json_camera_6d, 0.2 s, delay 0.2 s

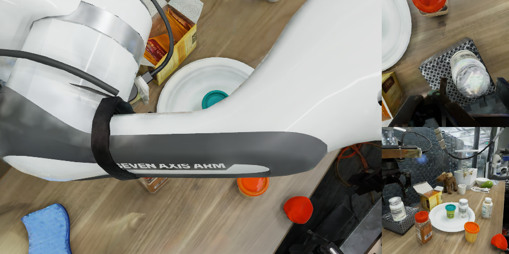R -169 -15 639, 1 33 94, -83 53 -18, 61. Camera 736, 0 -32 -95
{"arm": {"position": [-0.169, -0.015, 0.639], "rotation": [0.560, 0.781, -0.277, -0.828, 0.531, -0.179], "gripper": 0.061}}

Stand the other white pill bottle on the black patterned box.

{"arm": {"position": [-0.123, -0.041, 0.590], "rotation": [0.567, 0.779, -0.270, -0.824, 0.535, -0.188], "gripper": 0.061}}
